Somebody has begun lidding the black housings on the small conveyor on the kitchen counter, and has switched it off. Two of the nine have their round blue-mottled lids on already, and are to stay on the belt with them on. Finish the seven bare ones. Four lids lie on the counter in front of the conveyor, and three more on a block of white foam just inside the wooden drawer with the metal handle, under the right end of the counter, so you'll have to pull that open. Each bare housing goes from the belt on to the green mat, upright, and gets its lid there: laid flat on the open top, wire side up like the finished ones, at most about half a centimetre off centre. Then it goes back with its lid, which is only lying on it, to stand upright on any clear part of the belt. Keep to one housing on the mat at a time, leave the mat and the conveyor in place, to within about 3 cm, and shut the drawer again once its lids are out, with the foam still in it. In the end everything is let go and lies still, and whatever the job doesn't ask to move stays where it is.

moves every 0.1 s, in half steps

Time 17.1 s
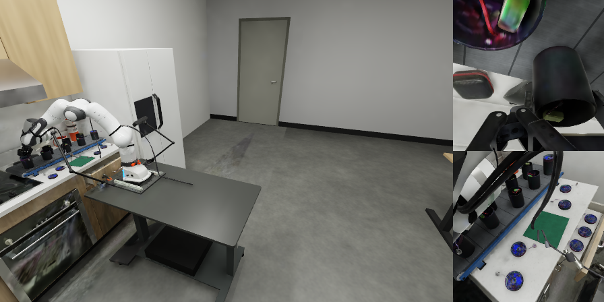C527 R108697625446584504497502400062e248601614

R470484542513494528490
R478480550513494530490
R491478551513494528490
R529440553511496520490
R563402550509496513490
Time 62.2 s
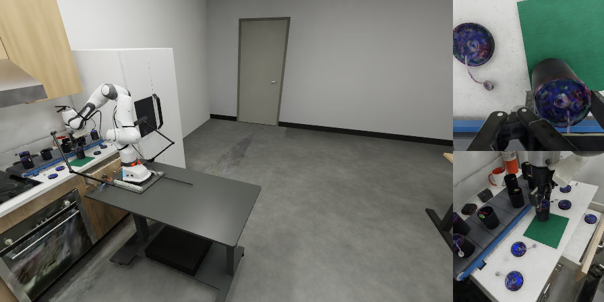C527 R187705665495600502462500407060e295583661

hold
R499498502502500501516
R499498502500500500516
R495508503508500517516
R491518504514500533511
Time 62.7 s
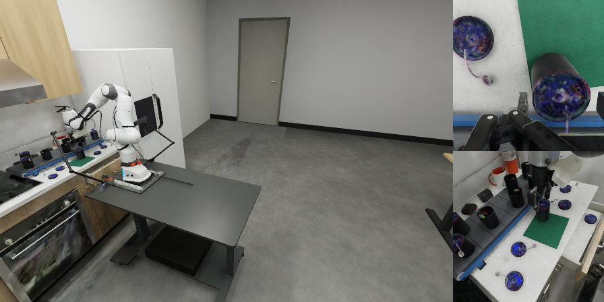C527 R185704665493600503463500407074e295583661

R499530504519502544500
R512538503523502547500
R520536503523504537500
R523530508521504528500
R516512510518506517500
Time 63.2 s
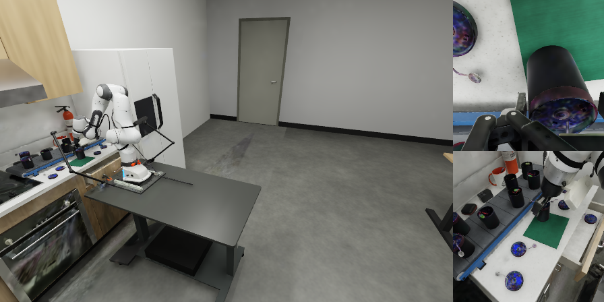C527 R183710664464593510464496407076e293580653

R508496510514504510500
R503488511509504504500
R506488510508504502500
R508492510506504500460
R508494508506504500460
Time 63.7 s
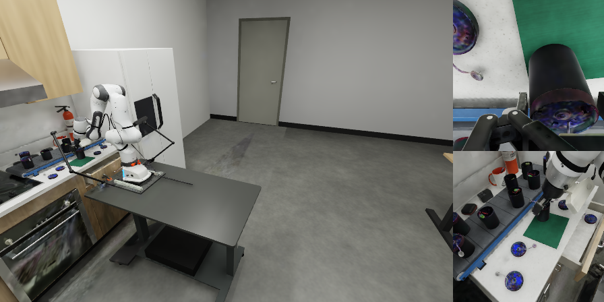C527 R183710665461591515463499407069e290579647

R509496506504502499460
R508498502502502499460
R504500499502502501460
R502500501500502500460
R500494500500500500460
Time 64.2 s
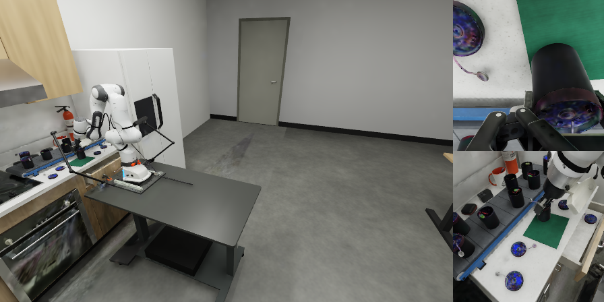C527 R184710666461590517462501408062e290578644

R500488500
R500484500
R504484501
R508486502
R507488504
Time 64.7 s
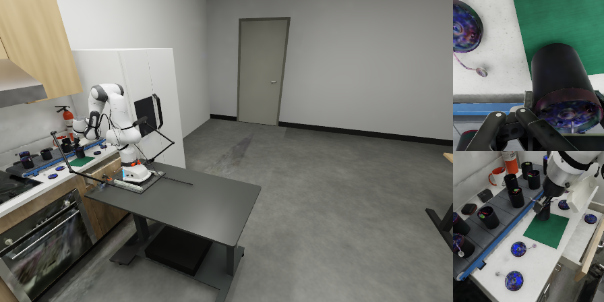C527 R184707665461591517461501408062e291577640

R505486503
R503482505
R503468505501498502490
R503454505503498505490
R503418495503496505490
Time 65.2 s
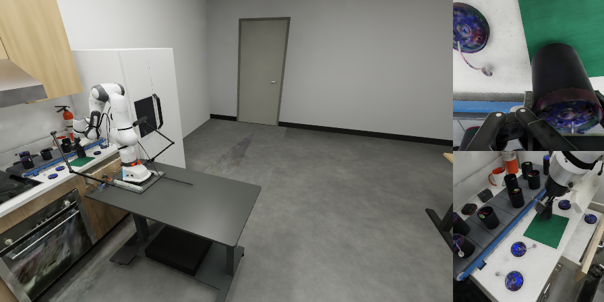C527 R187706664462590520462504408062e295576640

R500380485502494507490
R464350464495486503490
R433332449488480499490
R396334448485476496490
R374348446484472492490e476518545
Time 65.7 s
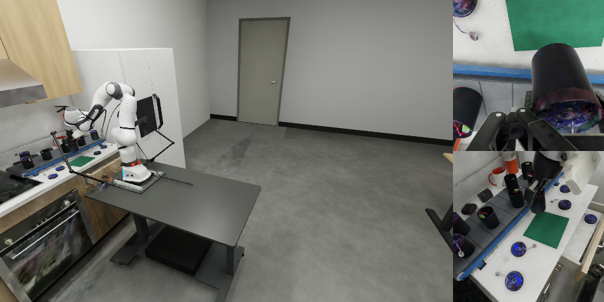C527 R178686656463592514470502405062e307578652

R357372460488474491490e424506505
R348392479494476490490
R359424502500480492490
R373448518504484493490
R386476532505488495490
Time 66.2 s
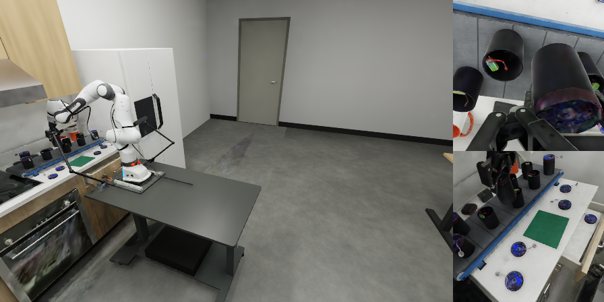C527 R153673651465593506482500402062e290580651

R395500538503490497490
R390542556504492501490
R380580572505494505490
R390604572502502509490
R398614564497506512490
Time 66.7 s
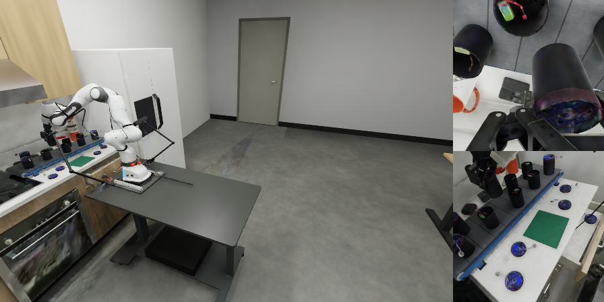C527 R135680662460591514483508402062e275588656

R415606546495512511490
R425588534495518511490
R440560499492526506490
R452538469489532501490
R468528458490528497490e461536508
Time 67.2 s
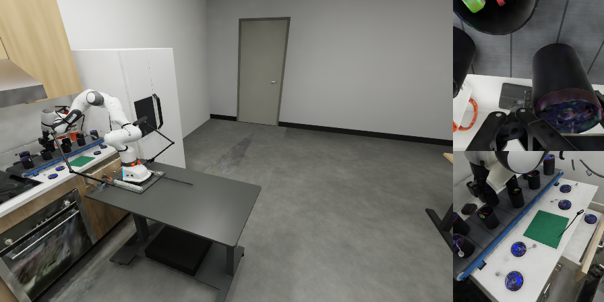C527 R126692662457589516469502405062e265596661

R483528464491522494490e471532515
R491530487494514492490
R493534504495508495490
R492534514497506495490
R492534514497504495490
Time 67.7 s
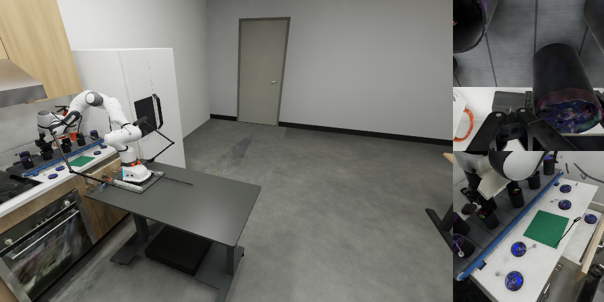C527 R125695657459590517463501407062e262598660

R492528514e487534534
R492524514e489532532
R492520514
R494516515
R494514515
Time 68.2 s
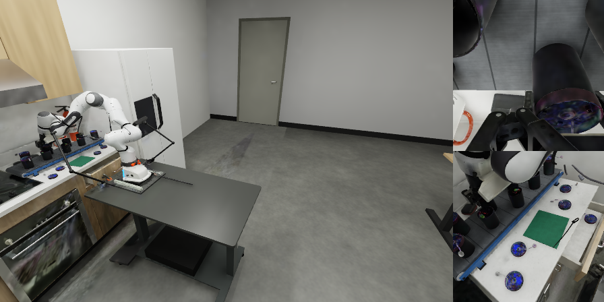C527 R125696657459590517463501407062e262599662

R494514515
R495512511
R496512507
R498508501
R501504498
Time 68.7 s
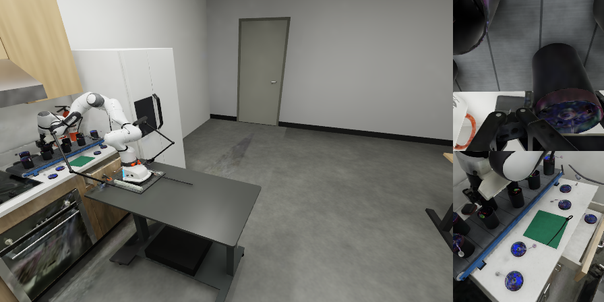C527 R124697659461591516461500408062e261602665

R503504497
R503504497
R503504497
R503504497
R503504497
R503504497
R503504497
R503504497
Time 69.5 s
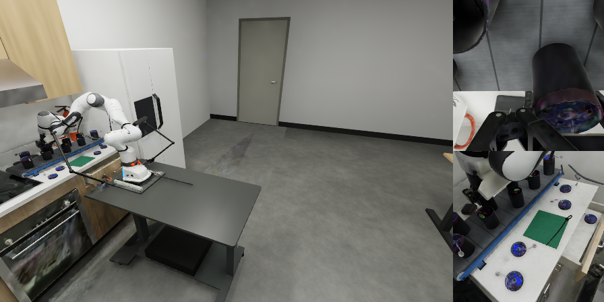C527 R124697659461591516462500408062e261602665

R503504497
R503504497500500500520
R503504497500500500520
R503504497500500500521
R502500501500500500515
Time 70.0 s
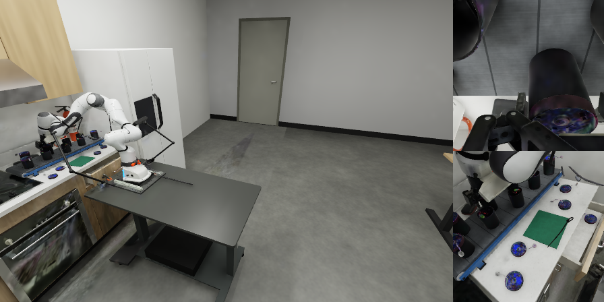C527 R125699658462591516463500407080e261602665

R508472502502500501506
R516448502e531476502
R529416499501502502500e550458499
R542390497
R554380516499500502500
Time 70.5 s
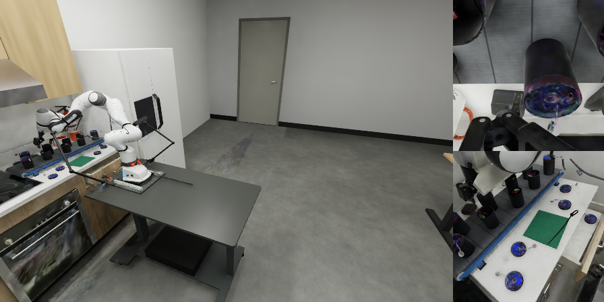C527 R126689657460590515463499407083e265599665

R562380531
R565396561
R565412581503502497500
R564448595
R561476599
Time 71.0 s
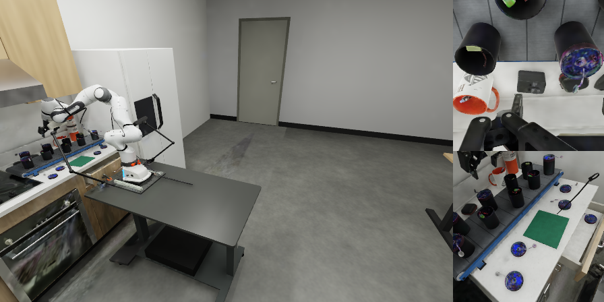C527 R134672670460590516462500407083e277592666

R560524601
R561558599501500498500
R554566587
R543564580e528520545
R526544565e522522541
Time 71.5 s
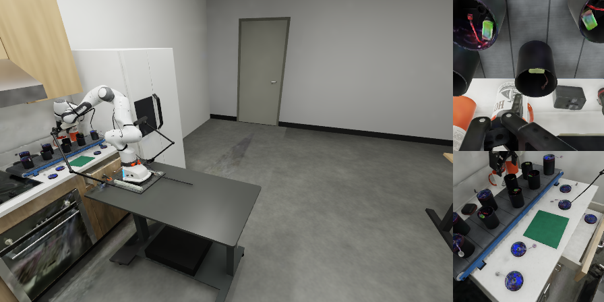C527 R145682689464591518461502408083e283592670

R513526553498498506500
R500510531498498506500
R494498515498498506500
R490492506500498506500
R490488506500498506500
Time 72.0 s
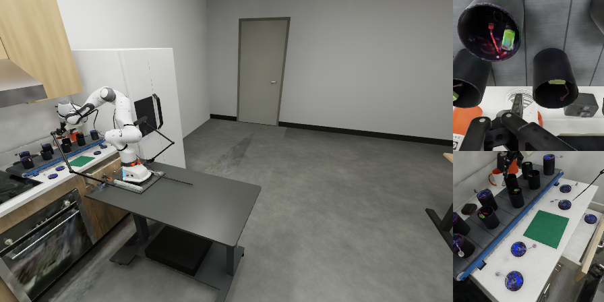C527 R147686693464592517461502408083e284595674

R490488506500498506500
R490488506500498506500
R492490506500498506500
R496492507
R498496506
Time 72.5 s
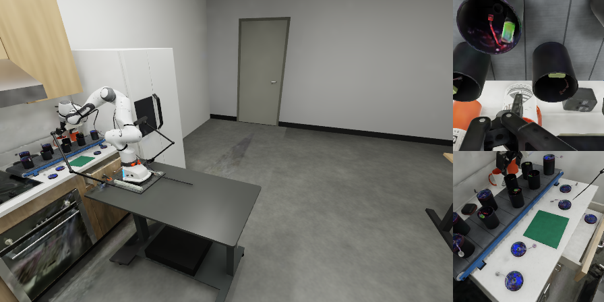C527 R146684694461591517462501408083e284595674

hold
hold
R499500496
R499500496
hold
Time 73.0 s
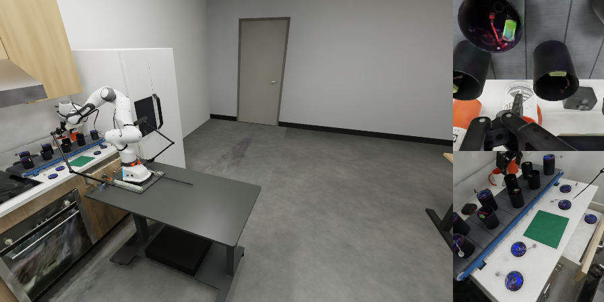C527 R145684694461590517462501407083e285595674

hold
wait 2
R491526504
R480552507
R470572511
R460584512
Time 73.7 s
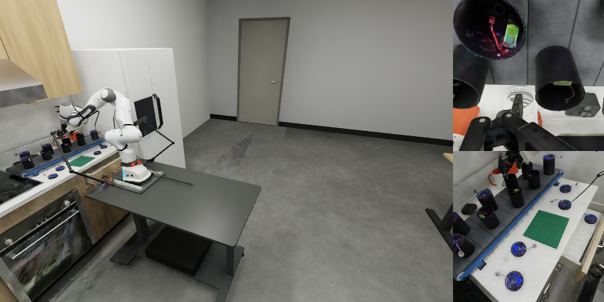C527 R145691695461591517464501407083e283598677

R460570510
R463552509
R471526507
R479508509
R483498508502506501500
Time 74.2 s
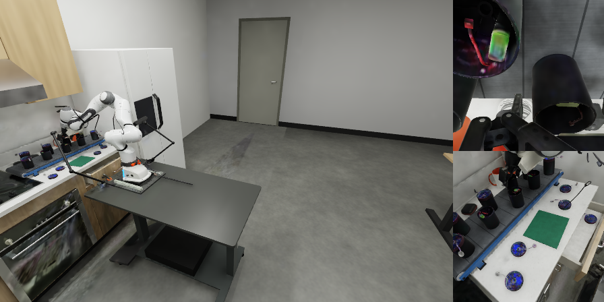C527 R141699695461591514464500407083e278604680

R488496507502506501500
R488498505502506501460
R490498506502506501460
R493500504502504501460
R495498503502502501460
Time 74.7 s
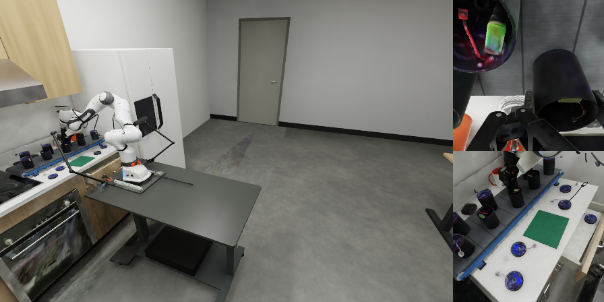C527 R140699696461591515463500407062e277604680

R499498504502502501460
R501498502502502499460
R506472500502500499460
R509444496
R528410487501502498490
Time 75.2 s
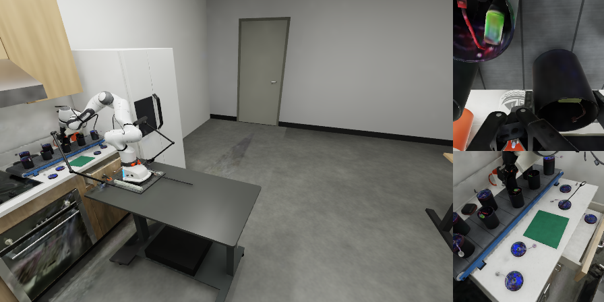C527 R138696696460590517462500408062e278602678

R548384475
R588388465500504494490
R623406458498504491490
R653444452499504489490e624408431
R672476450499504487490e632418425
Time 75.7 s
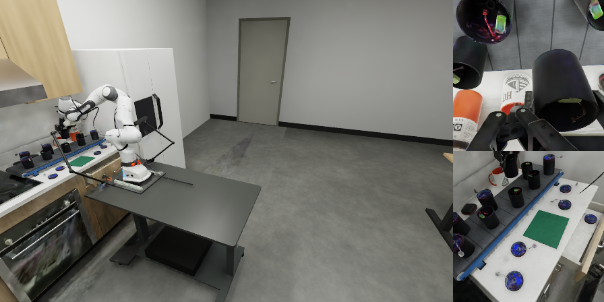C527 R146675691457589516459496409062e289592672

R664506450501504488490
R648522450500506492490
R637556435500508494490
R635582420499510496490
R620616414501512496490
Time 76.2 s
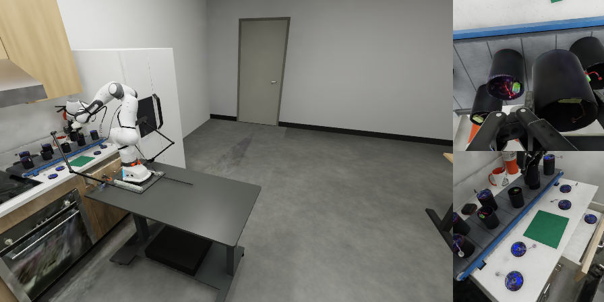C527 R173679681461590518454498411062e307582661

R604636412503514497490
R577636421503512497490
R555626434505512495490
R529600460509510496490e387468356
R511582482513508499490e372480336
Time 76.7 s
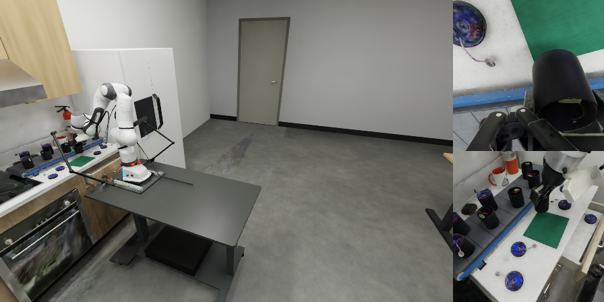C527 R183699667462591519448496414062e302577649

R505560497511506497490
R511554505508504494490
R515552504504502491490
R516546500500498494490
R516538500e462508455
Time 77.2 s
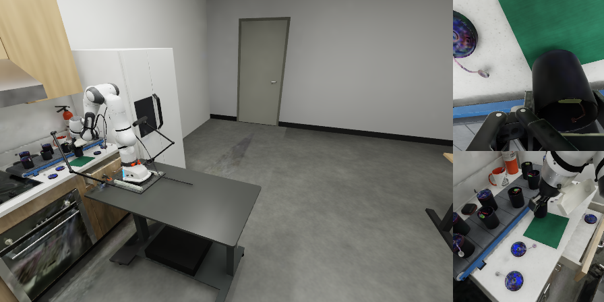C527 R182706665463590524446500416062e287576630

R518536501e468508465
R520534501
R519532499
R519526499
R518522501
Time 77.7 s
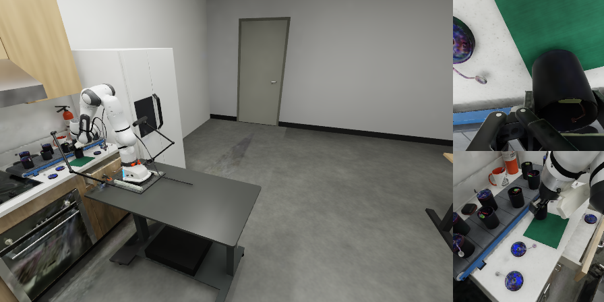C527 R182709665463590524446500416062e283577625

R520518501
R518516501
R518516501
R519516499
R516514500
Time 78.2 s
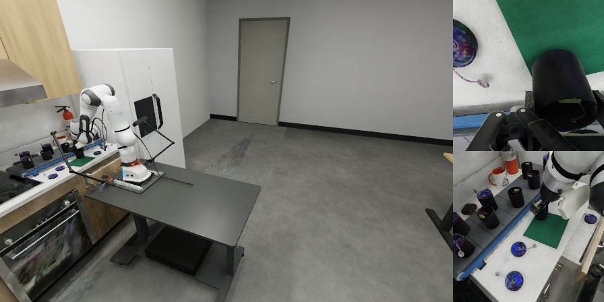C527 R183710666464590523447500415062e283577625

R511508499
R505504497
hold
hold
hold
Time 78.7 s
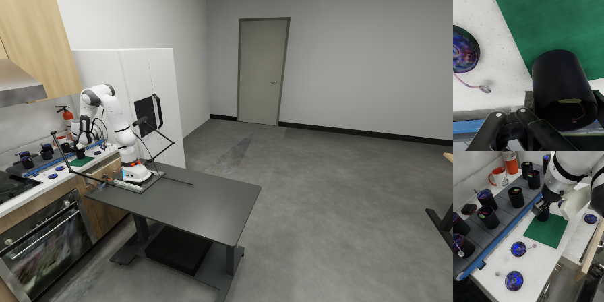C527 R184712666464591523447500415062e283577625

hold
hold
R500498500500502500521
R500498500500502500521
R500498500500502500521
R500498500500500500515
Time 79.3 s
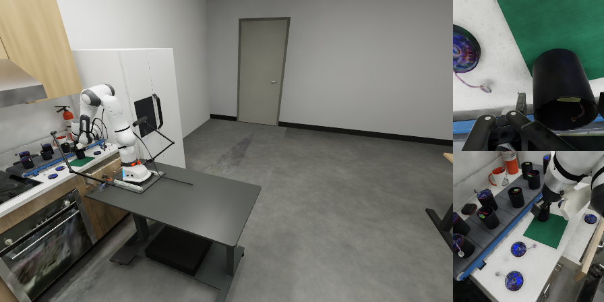C527 R184712666464590523447500415080e283577625

R501492496500500500506
R503488495
R508476494495498495500
R512468493490494491500
R512468493481492487500
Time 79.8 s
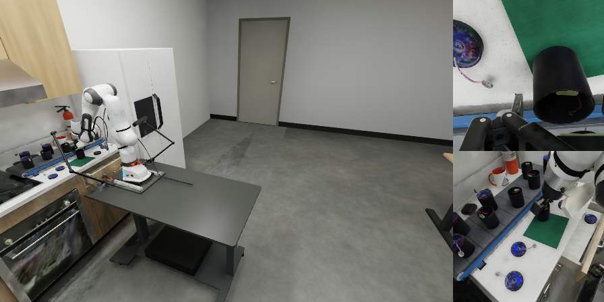C527 R185709666465591522448501414083e287577629

R506470493474490487500
R506474493464484480500
R508480492455480476500
R515478498453480473500e559528636
R520474503455480476500e556534626
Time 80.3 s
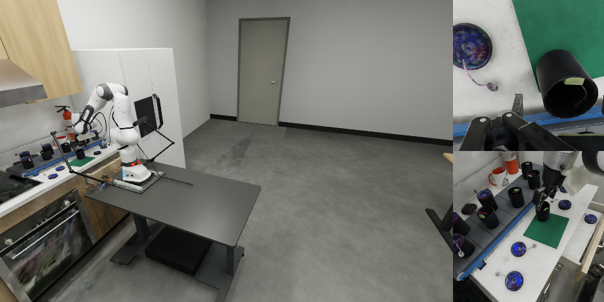C527 R188705667477597502454491412083e298577647

R557474511459484475500
R591474516465486474500
R627490521475490477500
R649504525485494479500
R659534525492494483500
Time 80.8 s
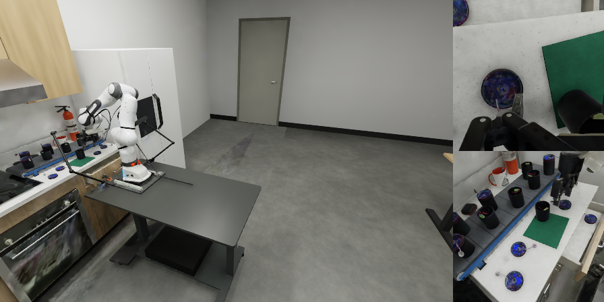C527 R207705672494598483456482412083e311581659

R663558525496492484500
R658576527498494485500
R651586532499496487500
R632586547508502492500
R615586559516508496500e486486474
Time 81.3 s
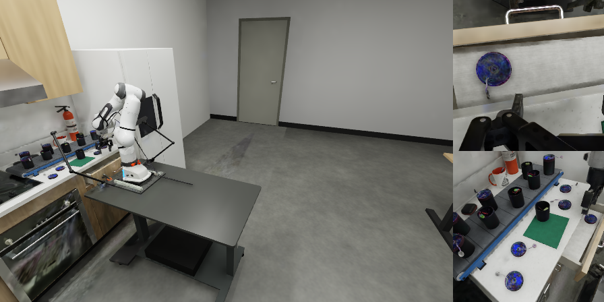C527 R235720677501598481455483412083e321582659

R590576575529518501500e451474458
R573568590539526502500
R549556581539524500500
R532548566534522497500
R514536547526514495500
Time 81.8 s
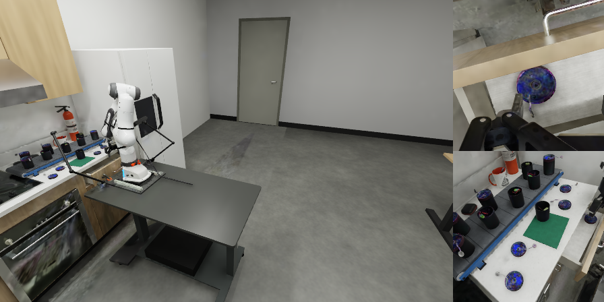C527 R245733688495600494443492418083e313580656

R505526536522510495500
R503520530518506496500
R503520528513506497500
R499520527511506499500
R493522525508504500500
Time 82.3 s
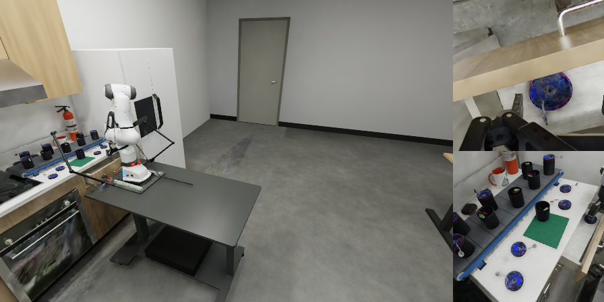C527 R247739690497600502441500420083e304581658

R488516522506502502500
R487508519
R487502519
R489498518
R489496518
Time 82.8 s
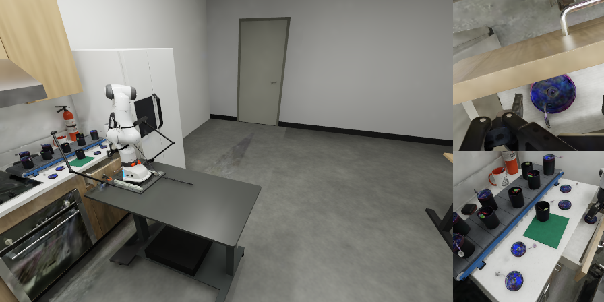C527 R246741690497600502440500420083e304582661

R489496518
R490496514
R494498509
R497500503
hold
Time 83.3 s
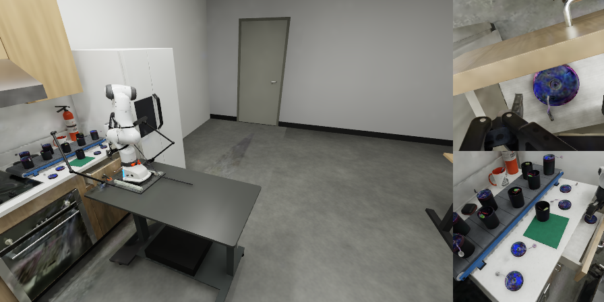C527 R245740692496600504440501420083e304582662

hold
hold
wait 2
R500524500
R500550500
R497562497
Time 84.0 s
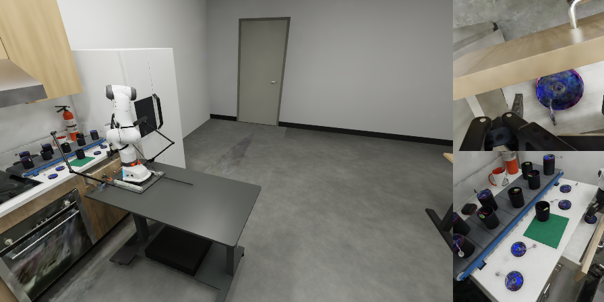C527 R246743693497600506441503420083e303584665

R493568496
R490554499e505550574
R487538503e514542557
R490522506
R496510509
